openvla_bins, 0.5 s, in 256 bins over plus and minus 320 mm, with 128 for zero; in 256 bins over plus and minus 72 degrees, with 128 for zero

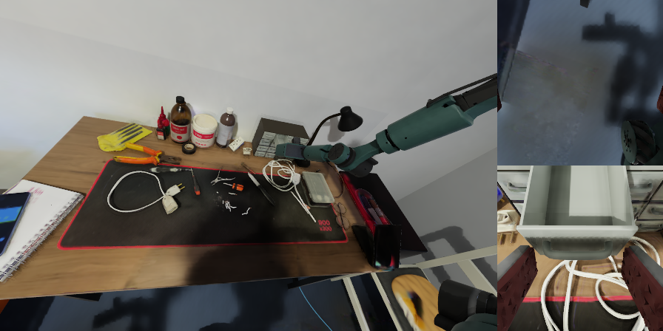R 152 -53 687, -25 -8 96, 96 11 26, 46. L -621 617 450, -37 39 84, 88 -14 45, 86. Base. Head -28 52. Camera 558, 27 -64 -72

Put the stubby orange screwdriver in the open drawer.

129 128 123 128 128 128 131 128 128 128 128 128 128 255 128 128 128 128 128
